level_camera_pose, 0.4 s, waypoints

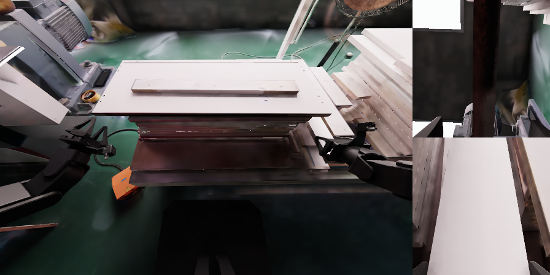R 445 429 242, 2 51 86, 100 0 -2, 61. L -375 364 267, 15 -1 99, 0 100 0, 52. Base. Camera 588, -1 86 51, 100 1 0
R611607310502551586600500498061 L406591317515499599500600500052 B500500500

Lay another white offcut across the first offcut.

R612603313503547588600500497020
